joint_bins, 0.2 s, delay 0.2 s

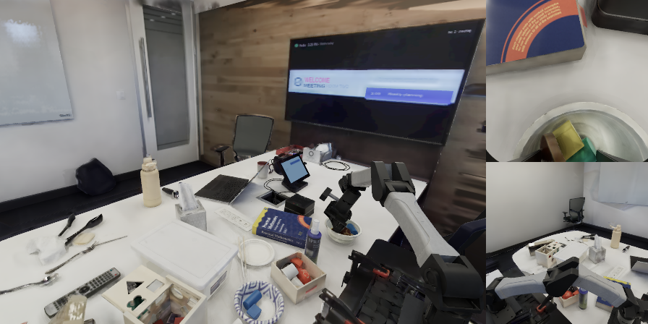R joints -52 165 134 -49 -19 -58, 343 -416 49, 36 6 -93, 13 -99 -1, 62. Camera 92 542 669, 62 -71 -34, -75 -66 3

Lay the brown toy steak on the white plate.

128 117 128 121 125 129 61
